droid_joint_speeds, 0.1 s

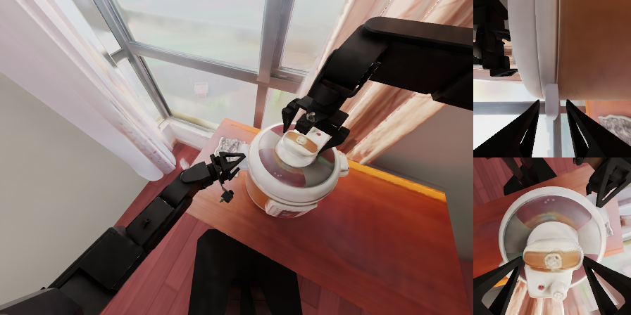R joints -78 38 85 -95 -71 80 66, 459 -137 305, -19 16 -97, 67 74 -1, 99. L joints 0 -24 -31 99 -70 3 31, 455 22 198, 44 -90 -1, -1 0 -100, 42. Torso joints 35. Base. Camera 218 24 624, 50 3 -86, 2 -100 -2

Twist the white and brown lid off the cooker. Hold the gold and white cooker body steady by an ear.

[0.03, 0.00, -0.03, -0.02, 0.06, 0.00, 0.00, 0.01, 0.00, 0.00, 0.00, 0.00, 0.00, 0.00, 0.00, 0.58, 0.000, 0.000, 0.000, 0.00]
